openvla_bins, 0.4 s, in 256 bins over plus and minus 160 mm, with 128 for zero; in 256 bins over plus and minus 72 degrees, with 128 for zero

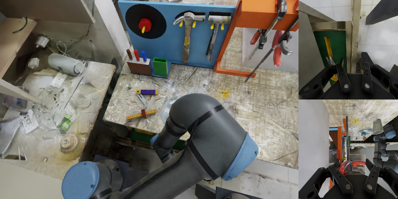R 591 -161 627, -87 -6 49, -26 90 -36, 88. L 206 336 1017, -1 24 97, -22 95 -24, 57. Camera 1296, -14 -39 -91

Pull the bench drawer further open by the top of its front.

128 128 128 128 128 128 254 129 133 138 128 128 128 166
